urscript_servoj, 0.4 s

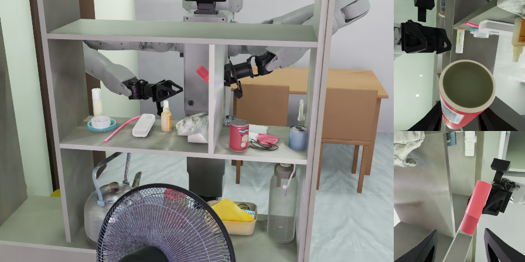R joints -50 -85 83 141 114 -25 -10, 342 -82 487, 36 92 14, -93 36 4, 50. L joints -21 118 10 -144 -83 14 -14, 355 58 547, 25 -94 -24, 96 28 -9, 37. Camera 2165 284 1066, -92 -14 -37, -16 99 0
servoj([-0.8746, -1.4862, 1.4426, 2.4673, 1.9975, -0.4347, -0.1812]) # right
rq_move(114) # right
servoj([-0.3735, 2.0523, 0.1782, -2.5143, -1.4472, 0.2389, -0.2517]) # left
rq_move(151) # left

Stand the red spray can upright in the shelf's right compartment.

servoj([-0.9255, -1.3063, 1.4139, 2.4072, 1.9592, -0.3820, -0.3063]) # right
rq_move(111) # right
servoj([-0.6156, 2.1181, 0.3809, -2.4633, -1.5124, 0.4367, -0.3441]) # left
rq_move(192) # left
